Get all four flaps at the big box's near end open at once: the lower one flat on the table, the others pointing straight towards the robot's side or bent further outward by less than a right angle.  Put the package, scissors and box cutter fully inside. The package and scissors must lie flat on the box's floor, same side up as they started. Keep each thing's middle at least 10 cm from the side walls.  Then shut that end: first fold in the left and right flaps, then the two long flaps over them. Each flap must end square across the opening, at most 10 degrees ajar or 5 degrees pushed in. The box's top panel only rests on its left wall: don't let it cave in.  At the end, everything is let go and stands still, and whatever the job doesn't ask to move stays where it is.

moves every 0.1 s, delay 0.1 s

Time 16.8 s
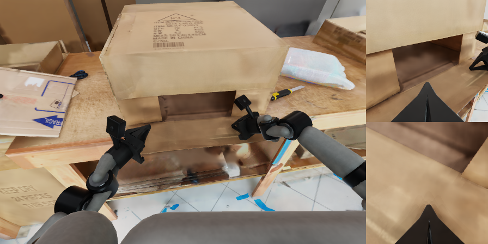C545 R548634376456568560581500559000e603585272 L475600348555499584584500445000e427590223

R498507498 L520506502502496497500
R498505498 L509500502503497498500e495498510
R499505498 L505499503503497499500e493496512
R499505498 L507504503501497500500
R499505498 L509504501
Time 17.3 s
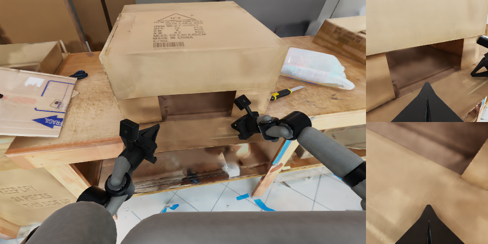C545 R548634377456567560580499559000e603585272 L483602348551494586586500449000e426591228

R499505497 L506503502501498499500
R499505498 L505502503501497499500e500500508
R499504498 L505502502501497498500e500500507
R499503498 L505500502
R500503498 L504502502501498500500
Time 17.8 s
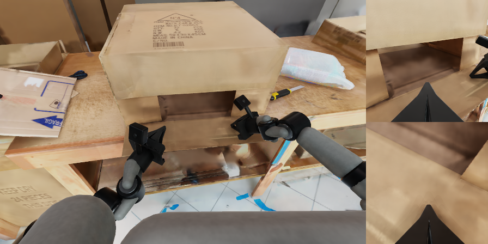C545 R547634377456567560580499560000e603585272 L487604349549492587587500451000e427592230

R500502498 L501501501
R500502498
R500502498
R500502498
R500502498
R500502498
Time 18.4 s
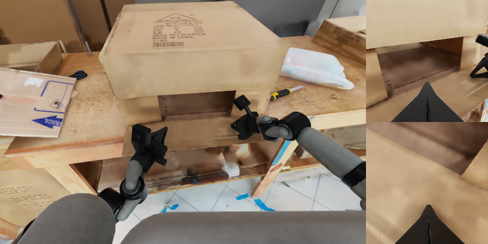C545 R547634377456567560580499560000e603585272 L487604349547492588588501453000e429595232

R500502498
R500502498
R500502498
R500502498
R500502498
R500502498
R500502498
R506493494501499501500 L506501514502499498500
R512484491502500502500 L512504527504497497500
R516479488502500503500 L513502536506496498500
R512480495502500502500 L508495526506498499500
R515479497504500502500 L509495526505498498500
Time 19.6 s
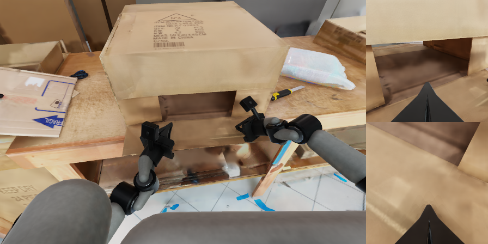C545 R553631373455566560580499560000e608582267 L491607360542486590590500457000e437601239

R518477497504499504500 L513499529506498498500
R523475496505499503500 L515503535506498497500
R515483498503499502500 L508496523504499498500
R516486497503498503500 L509494522504499499500e522508516
R525484499504498505500 L513495526504499499500e526507521
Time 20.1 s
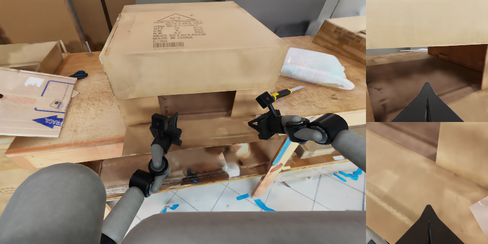C545 R561625371450560562579502561000e614576261 L496608372539478590592500460000e448607250

R534483500505499503500 L513499529503499498500
R532486499504499504500 L512492527504500499500
R533490497504498505500 L511491527504500500500
R534490498504498504500 L512493526503501499500
R534489498504498504514 L510490522504501498500
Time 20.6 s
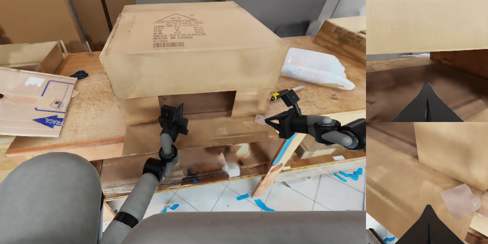C545 R579620371445552565577502563000e618571255 L501609385536474589592499462000e458609261

R532487498504498504507 L506487518506501498500
R533487499504498504506 L504487516506500499500
R531487497504498504511 L500486507506501498500
R532485496504499504514e499503490 L494481498507501497500
R532484496504499503509e498504491 L491483493507502498500
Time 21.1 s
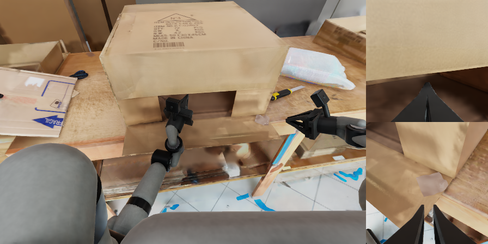C545 R595617369441546566575503566014e620569251 L504604390537464586592499460000e462608268

R531484496505499503525 L494486483503504499500
R531483495505499503524 L495487474500505501500
R530482495505499503514 L496488469499505502500
R530480495506499503526 L498489469498506502500
R531480495506499503525 L499486469497507502500
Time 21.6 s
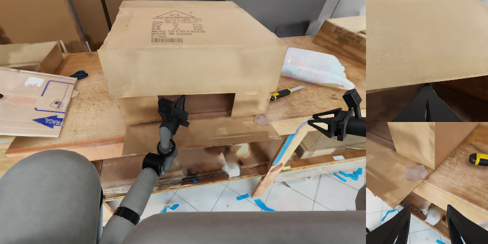C545 R613613365438540567574502567052e619571248 L502596379543462582589500454000e454608259

R532481495505499503514 L499484471497507502500
R531479496506499502525 L498479473498507502500
R532476497507499502524 L498476474498507502500
R531474498507499502514 L496474476498506503500
R518480502505500501500 L496471478498507503500
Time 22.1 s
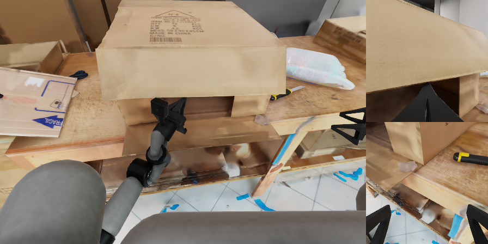C545 R629609360436535568573501568088e619571248 L502588367552467579583499444000e443605250

R502487504503499501500 L496468479498508503500
R494490504 L497470483499507503500
R495489504 L498469487498507503500
R497488505503500501500 L497468489497508504500
R497488505 L497468490498507504500e452448519
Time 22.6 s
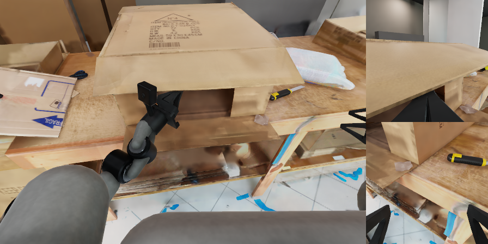C545 R633608360436533569573501568089e619570249 L499572359562472573576498435000e427590249

R497491504 L498468495498506504500e438411538
R499492502 L497466500498505506500
R500494502 L497465501500504506500
R499497501 L496467505499503506500
L495466509498502505500
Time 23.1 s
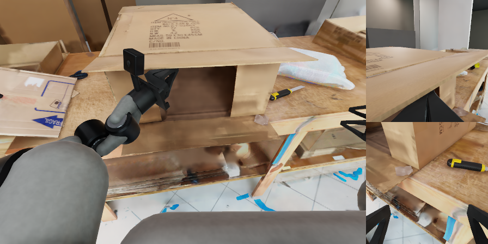C545 R632605361435532569573500568089e619570249 L497558359568477570572499430000e409559261

L496468509499501504500
L505492495497501506500
L513517483494501507500e502464501
L514524479494501509500
L513519484496500508515
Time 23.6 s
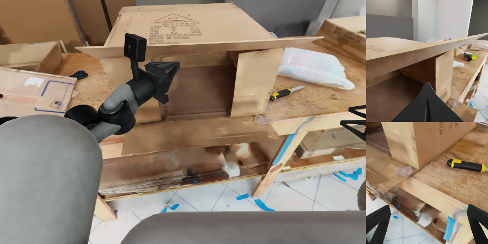C545 R632605361435532569573500568089e619570249 L499558356570490570571497429000e408541264

L512526487495500508515
L515530486494501507513
L510516491497500504500
L510518495497500503534
L511525498497500504534
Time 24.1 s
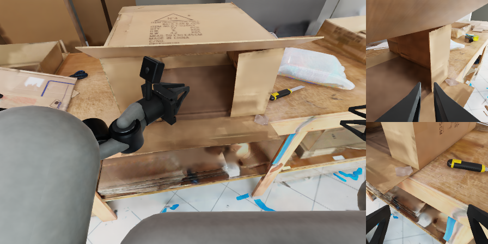C545 R632605361435532569573500568089e619570249 L503570352570503572572500430021e409542265

L513534497495500505521e507516511
L507526499495499503500e506504509
L510516505498500503528
L515516511500499504528
L517527508497499504517
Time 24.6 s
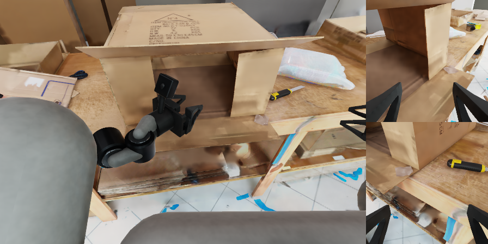C545 R631605361435532569573500568089e619570249 L509584353568512572573501431073e413551270

L521523511496500502515
L526517515497500502513
L525512516499500502508
L527506518
L528503522500500501500
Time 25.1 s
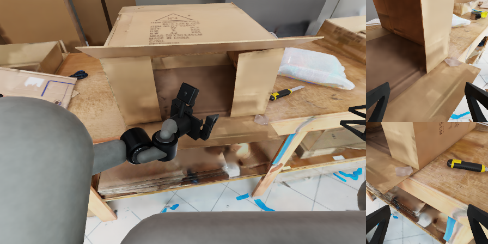C545 R632605361435532569573500568089e619570249 L518594358567518572573499432088e419564277

L530501524
L520496517
L519496518e520521509
L523500521500500501500e526526510
L530503524
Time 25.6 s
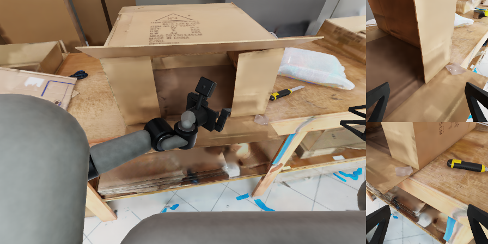C545 R631605361435532569573500568089e619570249 L529596369566519573574501433088e430574285

L524501513
L521500515
L524502520499501501500e531520508
L529502525e539522509
L530500524
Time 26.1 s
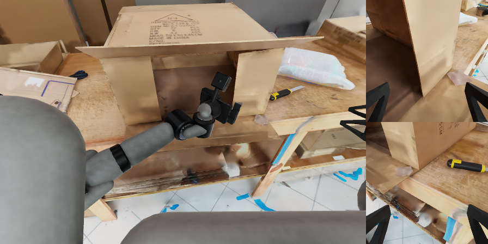C545 R632605361435532569573500568089e619570249 L542598380566520572574501433088e445583291

L530506523
L524504521
L524499522e535507508
L525498525e538506507
L520502518
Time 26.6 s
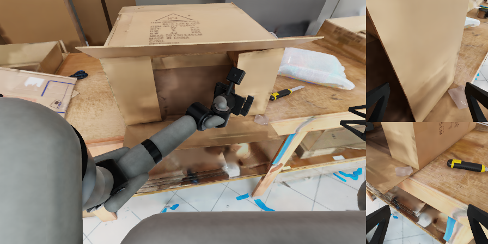C545 R632605361435532569573500568089e619570249 L555601392566520572574501433088e461588295

L517503494499500500500
L515499477500499500500
L516500466500498500500e506520480
L514501464e508524475
L512501469499498499500
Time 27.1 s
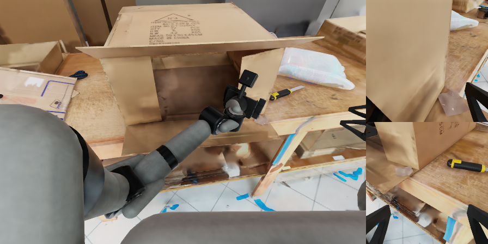C545 R632605361435532569573500568089e619570249 L563602382564521574575501434088e468593292

L516500471499498499500
L519499471499497500500
L519498473e521517477
L522497476e526517475
L526499476499499498500
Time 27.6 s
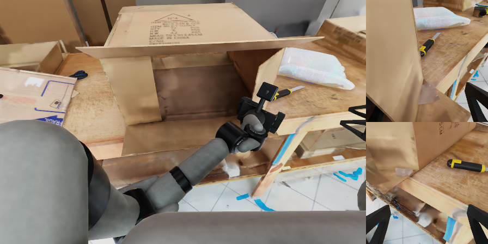C545 R632605361435532569573500568089e619570249 L571603370562521576577501437088e474599284

L524498480
L528498482499502500500
L530499486499504500500e527504486
L529498487500505500500e528505483
L532500490498506499500
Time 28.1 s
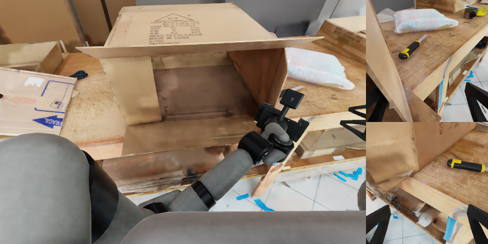C545 R632605361435532569573500568089e619570249 L586602360564520574575501434088e486602278

L535502495499506500500
L533498497500506500500
L527495494500506499500e522497493
L522495492500506499500e519499489
L506499486498504499500
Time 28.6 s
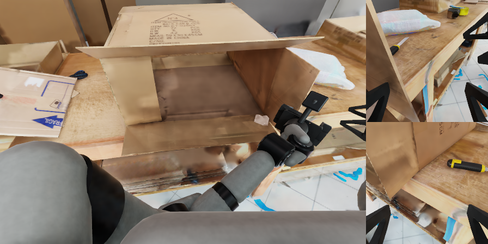C545 R632605361435532569573500568089e619570249 L600602357571520567568500427088e495601276

L493502485
L488500484
L489507486e493509483
Re498502500 L493506491e495504491
L495503493
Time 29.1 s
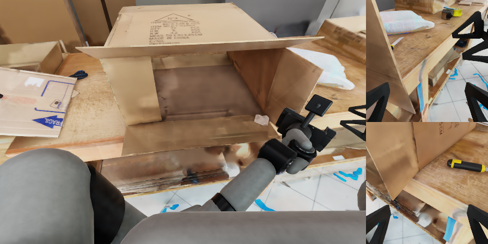C545 R632605361435531570573500568089e619570249 L597602351573521566567500426088e494604271

L495501494
R501497501e500499501 L495500496e495501498
R501498500 L495502495
L494502494
Re500499500 L496501495e495501497
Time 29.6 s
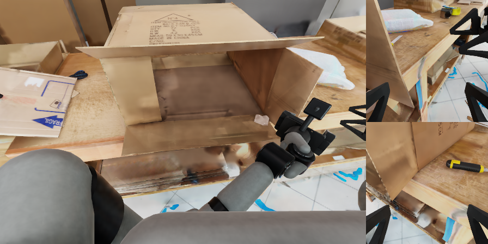C545 R632605361436531570573500568089e619571249 L596602349573521565567500426088e492605270

L496502495
Re500499500 L496502496e496500498
L495501495
L496502496
L498501497
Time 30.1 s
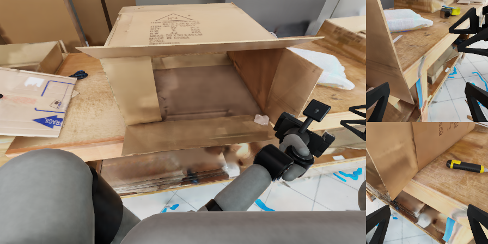C545 R632605361435531570573500568089e619571249 L594602348573521565567500426088e491605269

L498502498
L498501499
L498501499
hold
hold
hold
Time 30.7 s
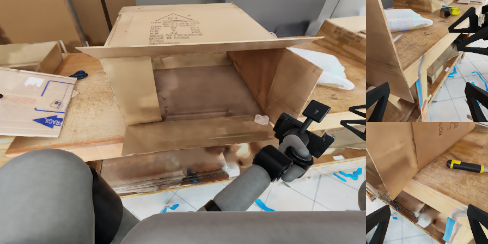C545 R632605361435531570573500568089e619571249 L594602348573521565567500425088e489605269

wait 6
L486497504501504502500
L473494509502509505500
L464493514503510506500
L463493515504510507500e464495515
L466494510503512507500
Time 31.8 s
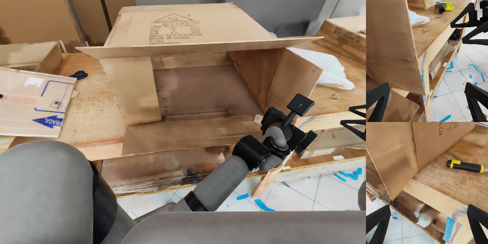C545 R632605361435531570573500568089e619571249 L584600350579524557558505418088e479605273

L464495512503511507500
R486499493501498501500 L464493513504511506500
R473499486503496503500 L466494512504511506500
R465503481503495504500 L467494512504511506500
R478507485501498504500 L478493508503507504500
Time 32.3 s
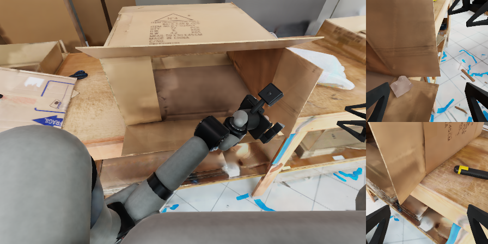C545 R623604357431528567569498572089e618574244 L565598356586531540537514408088e461600280

R479504486502498504500 L478493508503507503500
R474498486503497504500 L473492509503510503500
R467497483504496505500 L464494514504510505500
R479502487502498504500 L476493511504506504500
R480502487502498504500 L479493505503507503500
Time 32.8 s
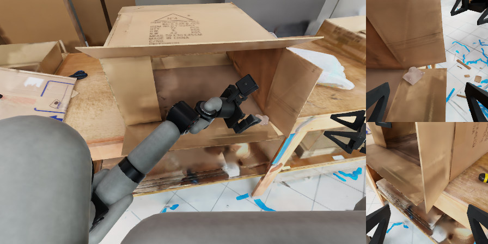C545 R610607349425521563564501577089e613580235 L552596361588535530525520405088e449594283

R474497486504497504500e485516484 L474492506503509503500
R466496483505496504500e481519481 L463494513504509505500
R479501487502498503500 L476495509504506503500
R479502490501498502500 L476500504
R472499492501497502500 L469501502
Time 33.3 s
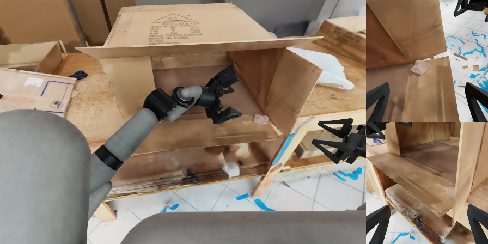C545 R598606343421513560560500580089e607586229 L541593363591537520511525404088e440588283

R463497491502495502500e485512490 L460501503
R466500495501497502500e485514493 L462501499499497500500
R465499500500497502500 L465504494498495498500
R463497503500497501500 L464507493497493497500
R477497504 L475506496498495499500
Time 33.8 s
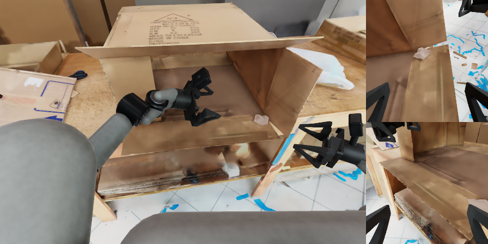C545 R582605341417510554555501584089e603590226 L524594362590536524517522404088e431587276

R477499505499498500500 L476504496498494499500
R471499508499498499500e496506507 L470501496498492497500
R462497508499496499500e496506510 L462505495497491497500e480491473
R476494507 L475509494497494498500e484489482
R478496508 L475505495499494498500
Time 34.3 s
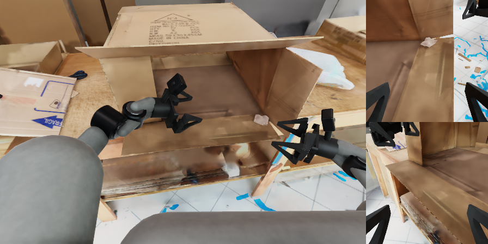C545 R566605344414510549550502587089e603592229 L508598359588534534530516406088e424587263

R470497510499499499500 L469501495499493497500
R462496509499497499500 L463505494498491497500
R477495508 L476507494497494498500
R477496509 L477506493498495497500e491492482
R471498511 L470502494499493497500e491491478
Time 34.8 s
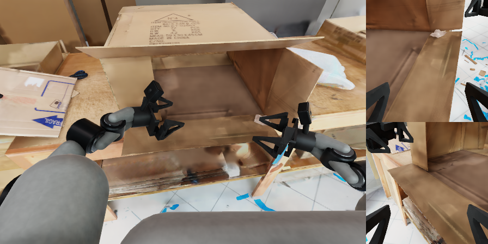C545 R554604347413511548548502587089e604592233 L495598357585531542540512409088e419585254

R464495511500500498500 L462505494498491498500
R478494510 L478507493497495498500
R478494510 L478505493498496498500
R472496513500502498500 L470500493499494498500
R465495514e500499524 L463501492499492498500
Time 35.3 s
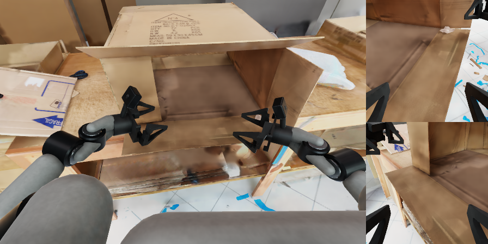C545 R538604352413514548549503587089e604593242 L478599355580529552552508415088e418584243

R478491511e502496519 L478505492498495498500
R479493511501501498500 L476503492499496498500e504500482
R473496514500502497500 L468500492500494499500e506501479
R465495514 L461500491499493500500
R480492513 L474504492498495499500
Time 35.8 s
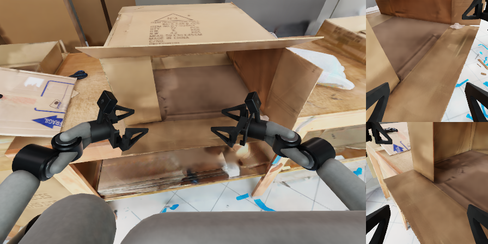C545 R522602356414515548549502587089e602594252 L465599350576529558559506420088e420585232

R480494513500503499500 L472502494499494499500
R473498514499503498500e491500523 L466500492499493499500
R465495514e487501527 L458500491499492499500
R480494513501502498500 L472502493499495499500
R479494513501502498500 L473501493499495499500e514510491
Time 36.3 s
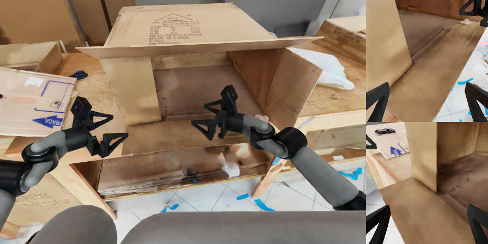C545 R510600362415516550551502586089e596596262 L451600346571529565566504425088e424587225

R472496513 L467499492499494499500e516512491
R465495514500502499500 L457499492500491500500
R478493512 L470499494500493500500
R478494511 L472501493499494500500
R473498514500502498500 L466501490499494500500
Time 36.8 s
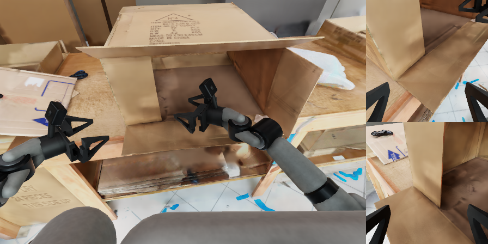C545 R498599367416518551552501585089e588598271 L438600343565529570572503431088e429591222

R465498513499502498500e476499524 L457500490499492500500e515511498
R476492510 L472501492499494499500e516514501
R480494512 L471498494500494499500
R477501514 L465497492501494500500
R470503514500501498500 L457498490500492500500
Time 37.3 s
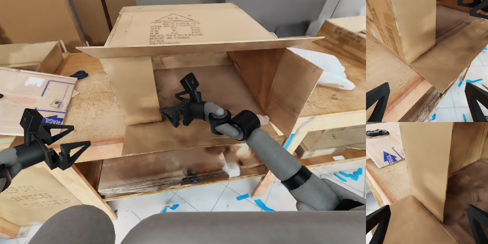C545 R484600372417520552553501585089e579598279 L422600339559530575579501438088e434594221

R479496510 L472499493500494500500e510509505
R481497511 L472499493500494500500e511510507
R480503513 L466498492500493499500
R475506514 L458498489499492500500
R482498510 L471499492499495500500
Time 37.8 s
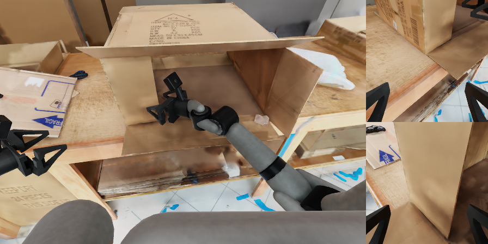C545 R473602378418522552554501584089e569597285 L407600334551531581585499447088e436596222

R481497506 L487499497e505505507
R477502504501502500500 L497499500e507507507
R482503487 L498497500
R491497470500502500500 L498499499
R498498468
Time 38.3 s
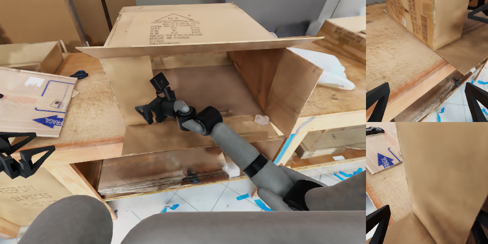C545 R465601375418520554555500583089e563598285 L403600334549531581586499448088e437597224

R497505468499502499500
R495504467500503500500 Le506505504
R493501467500503500500 Le507505505
R490502470499503499500 L500497501
R487501471500503499500 L501497501
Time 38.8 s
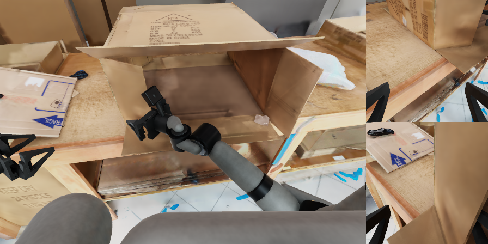C545 R462602360421521557558500581089e565602277 L403601333549531581586499449088e438598225

R485500472
R483501474
R479498476e482508485
R478498476500499500500e481508484
R475498479499497501500 Le505503504
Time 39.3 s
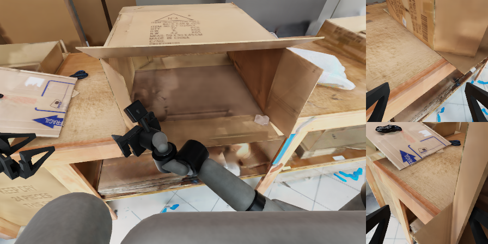C545 R454603347421521558559499581089e561605273 L403600333549531581586499448088e438598226

R471498481500494500500 Le505504504
R471497483500494500500
R470498489500495500500e478499501
R466498494501495500500e473497503
R467497494500495500500
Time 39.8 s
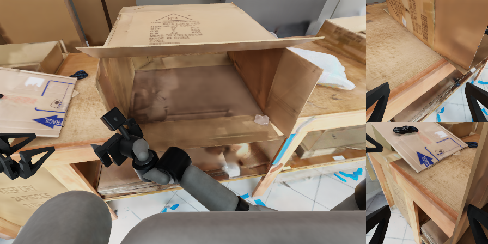C545 R439603340416522550552500586089e553606271 L403600333549531581586499449088e439599227

R484497487500495500500
R500495481501496501500
R517499478
R529503481
R534505483
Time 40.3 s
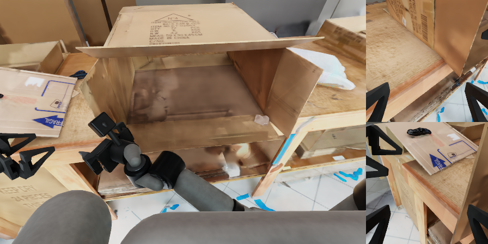C545 R438602333413520546547499588089e553606270 L403600333549531581586499449088e439600227

R536507489501498499500
R537508495
R539507501502498499500e537496488
R526503502
R525503501502499500500
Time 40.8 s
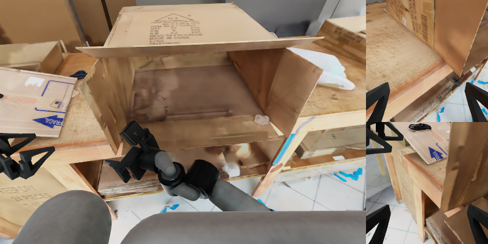C545 R455604330412520544544497590089e571606265 L403600333549531581586499448088e439600227

R531504502502498501500
R540506505502498500500
R526505501
R524504499501498500500
R530502501502498501500e532482498
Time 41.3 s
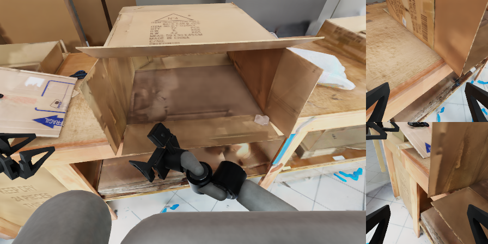C545 R469606330410518541540494591089e585601261 L403600333549531581586499448088e439600227

R540505504503499500500e538477499
R527505502
R526502503502499500500
R530499502502497501500
R540504504503498500500e532471500
